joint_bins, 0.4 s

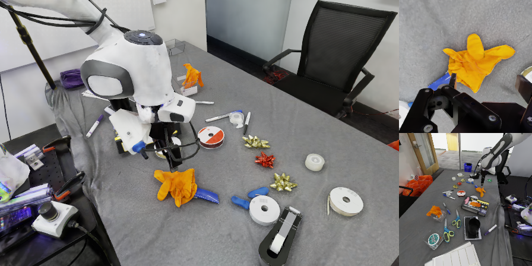R joints -12 16 -23 -132 9 145 -40, 426 -304 129, -3 0 -100, 5 100 -1, 88. Camera 281 -727 624, 39 63 -68, 82 -57 -6

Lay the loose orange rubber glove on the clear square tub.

125 135 131 129 134 132 125 255
